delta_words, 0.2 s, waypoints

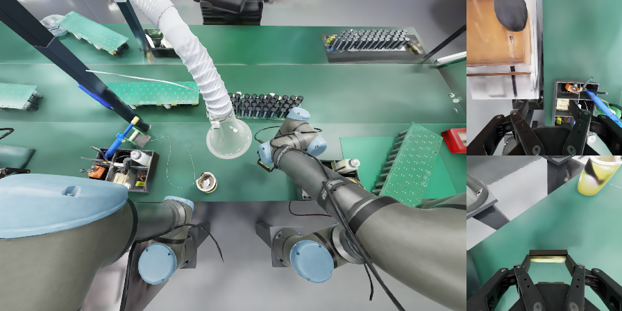R 174 749 211, -29 87 -41, -76 6 65, 76. L -684 540 46, 0 100 0, 0 0 100, 87. Camera 789, 1 94 33, 100 -1 0

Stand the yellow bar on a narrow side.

R left 13 away 6 tipnear 13 ccw 3 tipleft 13 close 10 L right 0 tipaway 0 open 1
